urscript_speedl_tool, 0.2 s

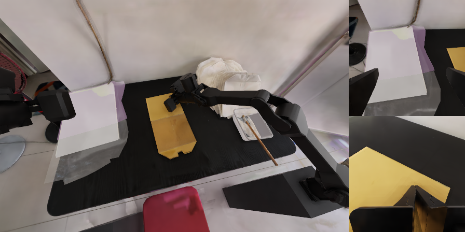R -15 514 476, -63 57 53, 64 0 77, 0. L -318 251 199, -14 66 74, 98 -1 20, 86. Camera 530, 1 83 56, 100 -1 0

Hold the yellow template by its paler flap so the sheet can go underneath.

speedl(in_tool([-0.007, 0.014, -0.009, 0.00, 0.00, 0.00]), a=5) # right
rq_move(255) # right
speedl(in_tool([0.000, 0.000, 0.000, 0.00, 0.00, 0.00]), a=5) # left
rq_move(0) # left
